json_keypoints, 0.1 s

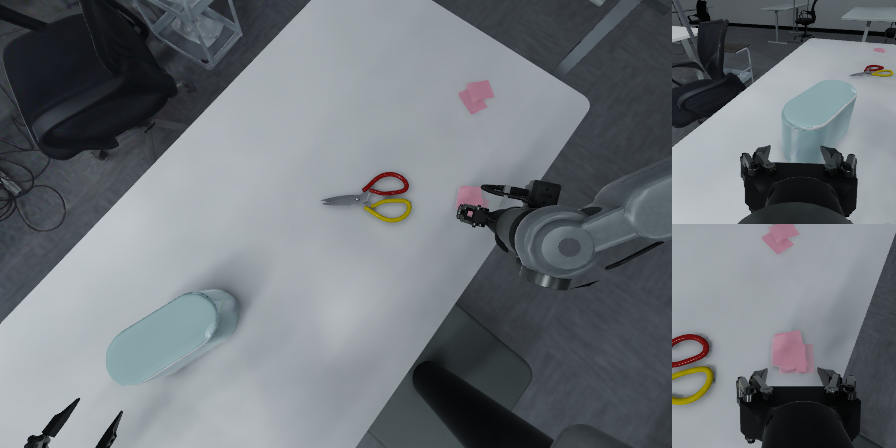R 325 -340 46, 19 -32 -93, -87 -50 -1, 78. L 629 418 126, 36 -73 -57, -90 -44 0, 81. Camera 444 -1 755, 14 -16 -98, -75 -66 0
{"right": {"points": [301.9, -301.6, 157.1, 367.3, -315.2, 45.9, 282.2, -364.2, 45.2]}, "left": {"points": [585.4, 505.7, 194.5, 583.4, 395.4, 125.5, 674.0, 439.8, 125.6]}}

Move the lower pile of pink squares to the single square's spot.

{"right": {"points": [308.0, -314.2, 143.3, 377.2, -326.8, 32.0, 283.3, -380.5, 32.3]}, "left": {"points": [585.4, 505.6, 194.4, 583.6, 395.4, 125.3, 673.6, 439.5, 125.5]}}
